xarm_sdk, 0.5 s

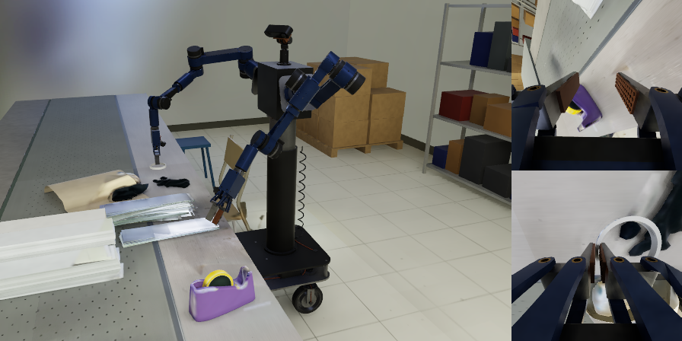R 583 -261 82, 1 0 -100, 0 100 0, 5. L 497 727 184, 59 28 -76, -48 -63 -61, 51. Base. Head 24 47. Camera 785 2102 874, -29 -89 -34, -95 31 0
right.set_servo_cartesian([583.3, -261.1, 82.0, 179.8, 0.3, -179.8])
right.set_gripper_position(61)
left.set_servo_cartesian([497.0, 727.0, 184.1, -141.4, -13.9, -48.0])
left.set_gripper_position(570)
base.move(0.0, 0.0, 0.0)
head.move(23.9, 46.6)

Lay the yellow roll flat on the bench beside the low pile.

right.set_servo_cartesian([583.2, -261.3, 81.9, 179.9, 0.3, -179.7])
right.set_gripper_position(0)
left.set_servo_cartesian([500.2, 750.2, 196.7, -141.4, -16.0, -44.1])
left.set_gripper_position(584)
